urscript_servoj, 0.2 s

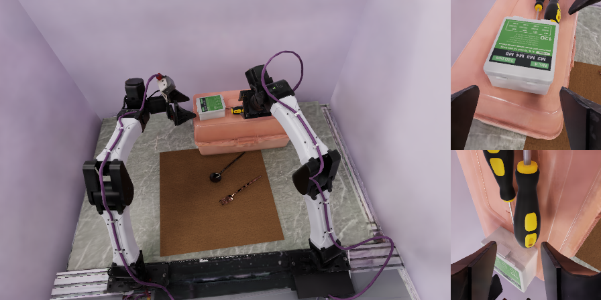R joints 21 127 139 -67 9 103, 515 -99 263, 60 6 -80, -80 -6 -60, 47. L joints -6 123 109 -7 66 19, 529 101 272, 28 -95 -14, -96 -29 0, 85. Camera -117 5 946, 55 -3 -84, -8 -100 -2
servoj([0.3664, 2.2089, 2.4305, -1.1690, 0.1534, 1.8037]) # right
rq_move(115) # right
servoj([-0.0967, 2.1510, 1.9093, -0.1192, 1.1561, 0.3279]) # left
rq_move(1) # left

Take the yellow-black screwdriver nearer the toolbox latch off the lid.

servoj([0.3737, 2.2699, 2.4778, -1.1885, 0.1498, 1.7930]) # right
rq_move(117) # right
servoj([-0.1026, 2.2011, 1.9200, -0.1202, 1.1738, 0.3660]) # left
